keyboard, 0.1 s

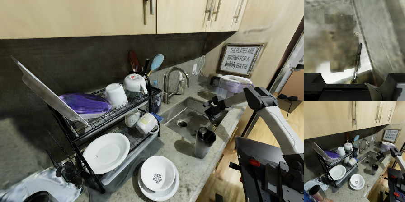R 530 672 779, -4 85 52, 84 -25 47, 50. Camera 730, -1 51 86, 100 2 0

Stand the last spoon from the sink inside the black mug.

> a1 r1 s1
